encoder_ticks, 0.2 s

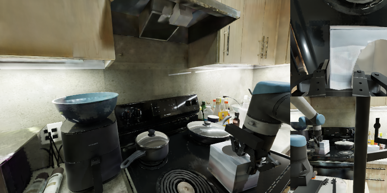R joints -216 -109 145 -136 -87 -104, 345 -74 96, 17 -6 -98, 91 -37 18, 28. Camera 256 411 417, 81 -57 -14, -58 -81 -6
-414,812,3697,499,1053,864,28

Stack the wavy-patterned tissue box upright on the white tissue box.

-420,754,3675,569,1056,860,28
